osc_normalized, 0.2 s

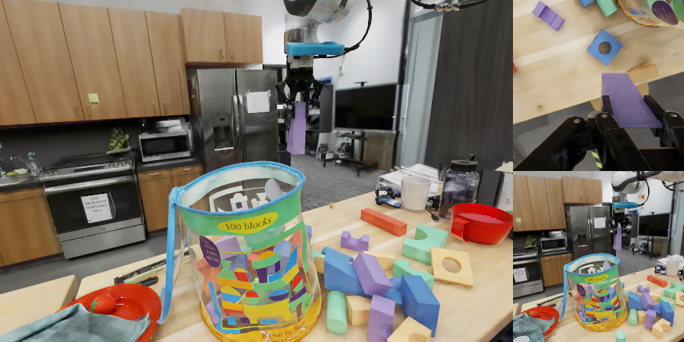R 629 51 401, 0 3 -100, 44 90 3, 35. Camera 113 556 437, 80 -53 -27, -57 -82 -7

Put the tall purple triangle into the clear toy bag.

[-0.034, 0.177, 0.087, -0.005, 0.001, -0.079, 1.00]
